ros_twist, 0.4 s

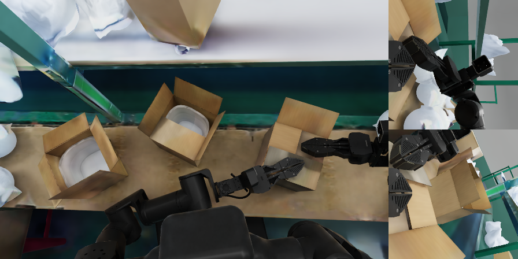R 258 -357 208, 24 93 -29, 87 -34 -37, 1. L 209 -320 217, 20 -98 -7, -98 -20 -3, 3. Camera 150 -30 1043, 26 2 -96, -16 -99 -6

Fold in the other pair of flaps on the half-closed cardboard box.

right_twist: {linear: {x: 0.001, y: 0.000, z: 0.008}, angular: {x: -0.01, y: 0.02, z: -0.01}}
right_gripper: {position: 0.002}
left_twist: {linear: {x: 0.008, y: -0.004, z: -0.018}, angular: {x: 0.06, y: -0.04, z: 0.04}}
left_gripper: {position: 0.003}
